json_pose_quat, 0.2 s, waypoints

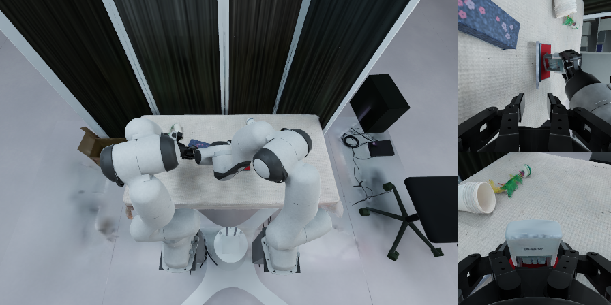R 445 -62 82, 37 -69 -62, -88 -47 0, 60. L 411 171 132, 4 -84 -55, 4 -55 84, 30. Camera -175 30 1255, 48 -1 -88, 2 -100 2
{"right": {"position": [0.445, -0.062, 0.082], "rotation": [0.224, 0.771, -0.465, 0.373], "gripper": 0.060}, "left": {"position": [0.411, 0.171, 0.132], "rotation": [0.475, 0.879, 0.026, 0.011], "gripper": 0.030}}

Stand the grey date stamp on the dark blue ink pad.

{"right": {"position": [0.444, -0.063, 0.084], "rotation": [0.224, 0.772, -0.463, 0.373], "gripper": 0.020}, "left": {"rotation": [0.476, 0.879, 0.026, 0.010]}}
